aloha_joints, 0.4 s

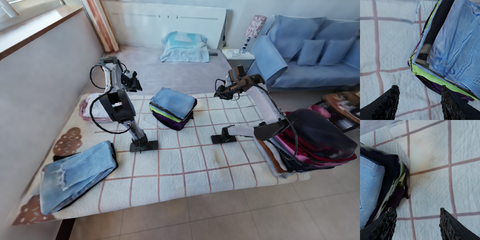R joints 14 60 75 -73 -4 29, 227 -240 270, 49 19 -85, -17 -94 -31, 47. L joints 14 92 98 -81 26 16, 331 320 261, 33 -37 -87, -15 -93 34, 46. Camera -272 124 758, 54 -12 -83, -12 -99 6
[0.252, 1.606, 1.719, -1.421, 0.455, 0.272, 0.49, 0.245, 1.048, 1.303, -1.274, -0.061, 0.512, 0.50]

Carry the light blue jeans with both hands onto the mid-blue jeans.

[0.253, 1.782, 1.811, -1.408, 0.690, 0.367, 0.36, 0.580, 0.944, 1.143, -1.111, 0.112, 1.013, 0.35]
